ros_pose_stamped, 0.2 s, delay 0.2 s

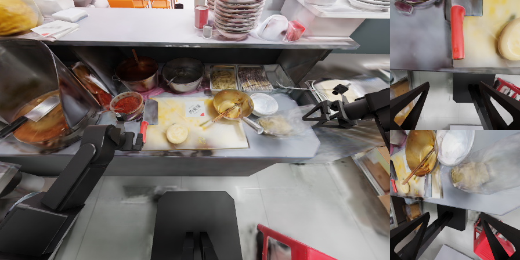R 492 -443 205, 23 39 -89, -1 -91 -40, 99. L 430 293 108, 22 0 -98, 3 -100 0, 99. Base. Camera 219 25 596, 51 -1 -86, 0 -100 1
right_pose: {position: {x: 0.4915, y: -0.4432, z: 0.2052}, orientation: {x: -0.972, y: 0.028, z: -0.113, w: 0.205}}
right_gripper: {position: 0.0993}
left_pose: {position: {x: 0.4297, y: 0.2934, z: 0.1082}, orientation: {x: 0.994, y: 0.017, z: 0.111, w: 0.000}}
left_gripper: {position: 0.0993}
base: {forward: 0.0000, left: 0.0000, turn_left: 0.000}

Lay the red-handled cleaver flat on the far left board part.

right_pose: {position: {x: 0.4916, y: -0.4431, z: 0.2053}, orientation: {x: -0.972, y: 0.028, z: -0.113, w: 0.205}}
left_pose: {position: {x: 0.4296, y: 0.2934, z: 0.1080}, orientation: {x: 0.994, y: 0.018, z: 0.111, w: -0.001}}
left_gripper: {position: 0.1000}
base: {forward: 0.0193, left: -0.0009, turn_left: 0.001}
